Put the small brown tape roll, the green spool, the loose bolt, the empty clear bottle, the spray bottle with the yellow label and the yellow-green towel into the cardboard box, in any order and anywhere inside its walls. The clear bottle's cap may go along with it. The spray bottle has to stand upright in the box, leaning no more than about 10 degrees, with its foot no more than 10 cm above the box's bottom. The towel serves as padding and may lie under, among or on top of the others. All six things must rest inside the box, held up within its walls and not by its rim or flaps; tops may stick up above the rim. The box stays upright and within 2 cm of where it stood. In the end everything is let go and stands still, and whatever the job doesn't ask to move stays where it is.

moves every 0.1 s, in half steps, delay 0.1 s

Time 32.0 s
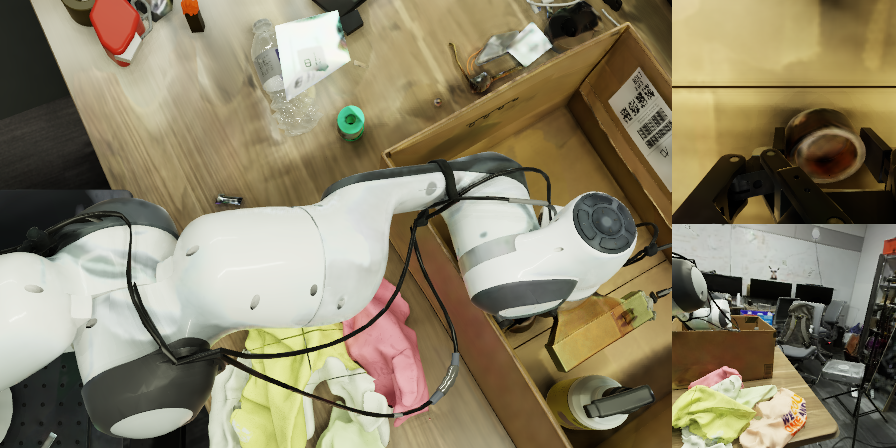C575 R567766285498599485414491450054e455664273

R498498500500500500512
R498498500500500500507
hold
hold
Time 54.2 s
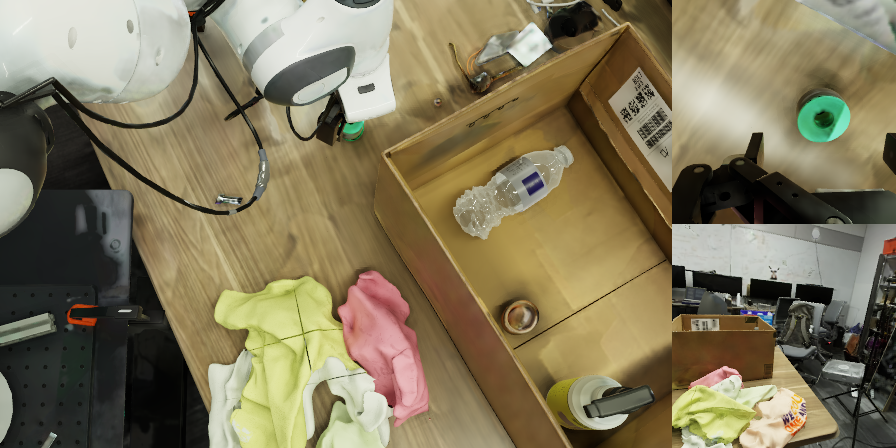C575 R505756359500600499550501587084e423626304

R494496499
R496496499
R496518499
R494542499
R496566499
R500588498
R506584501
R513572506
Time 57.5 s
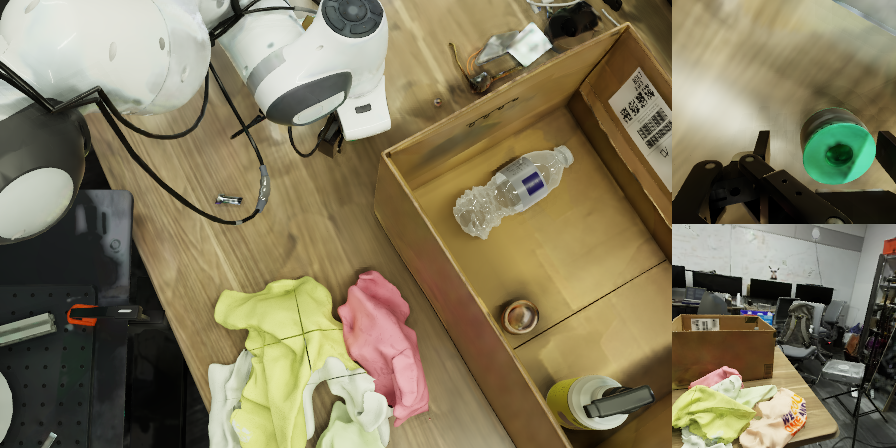C575 R505770359500600500550500587074e427634306

R494498497500500502460
R494498497500500502460
R494498497500500502460
R494498497498500502460
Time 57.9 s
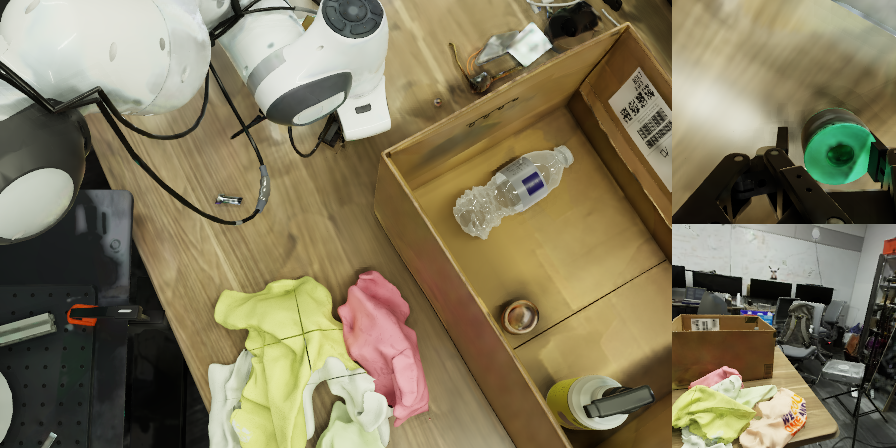C575 R505770359500600500550500587050e427634306

R494498497498500502460
R496498497498500500460
hold
hold
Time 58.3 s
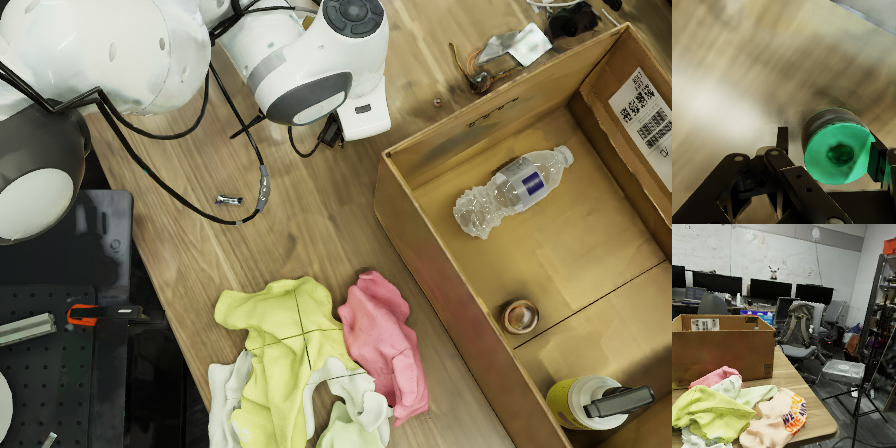C575 R505770359499600500550500587050e426634306

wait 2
R500470500
R500442500
R500394498
R503356494
R504326487496502499490
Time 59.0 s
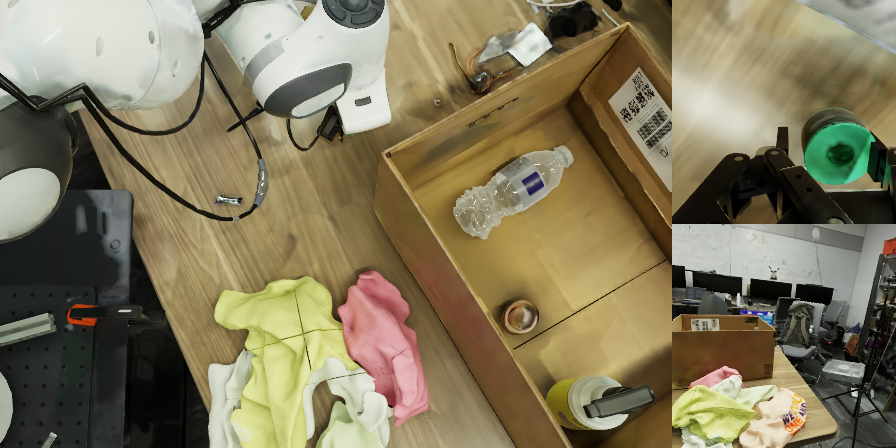C575 R505763360499600501550500587050e425629305

R505312481496506499490
R506310475494514501490
R507314471491520503490
R513318468489526502490
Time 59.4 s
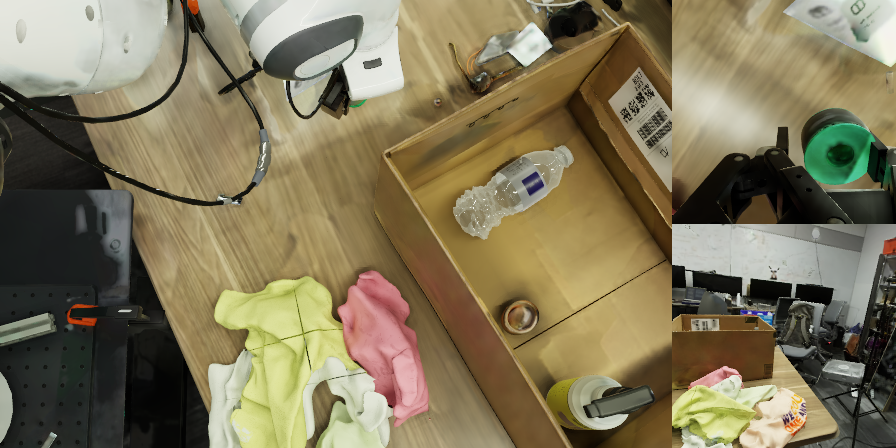C575 R506735359497600501552501585050e419616298

R522322467489528502490
R542332456488530500490
R560340443488530500490
R586372417486532502490
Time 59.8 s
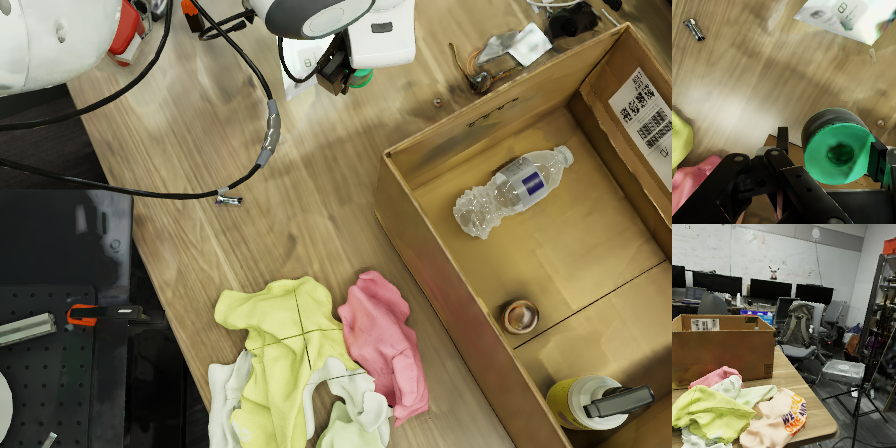C575 R506707353493600499562505578050e415607291

R608400396486534502490
R627442377486532502490
R639476369486532500490
R643502369486530500490
